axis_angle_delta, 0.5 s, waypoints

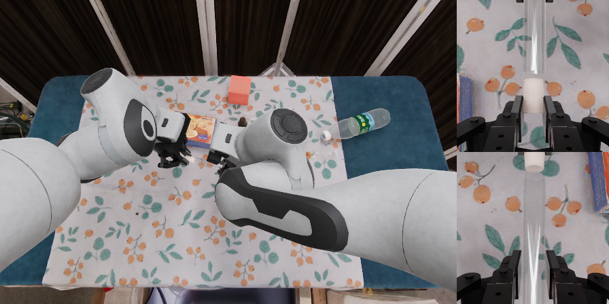R 471 -4 134, 7 35 -93, 97 -24 -1, 19. L 499 107 134, -10 -35 -93, -97 23 1, 15. Camera 235 -23 852, 36 1 -93, 2 -100 0

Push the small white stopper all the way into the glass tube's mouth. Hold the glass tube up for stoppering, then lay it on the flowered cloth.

right position: 0.0 -0.1 0.0; rotation: -0.87 -0.50 -0.04 0.3; gripper: 0.0
left position: -0.3 -0.7 -0.1; rotation: 0.14 -0.99 0.05 0.4; gripper: 0.0
